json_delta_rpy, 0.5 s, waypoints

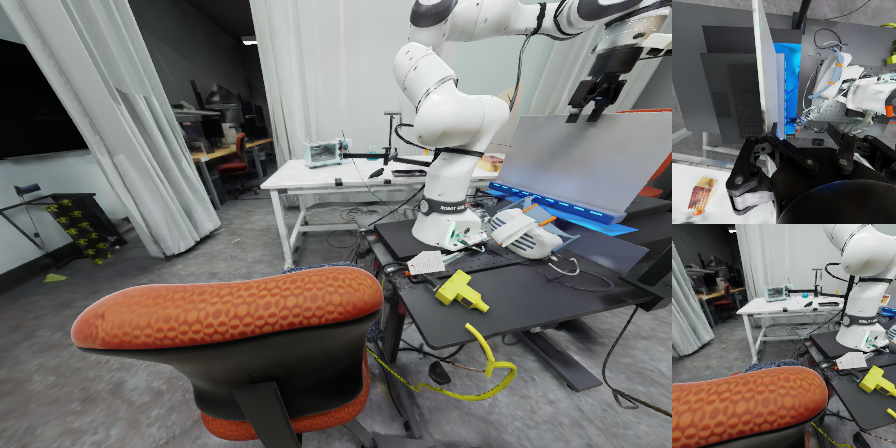R 27 -440 324, 1 1 -100, -7 100 1, 87. Camera -469 408 364, 87 -14 -48, -19 -98 -5

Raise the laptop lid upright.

{"arm": {"position": {"x": -5.9, "y": -6.2, "z": -3.1}, "rotation": {"roll": -0.5, "pitch": 0.6, "yaw": 0.1}, "grip": 1.00}}
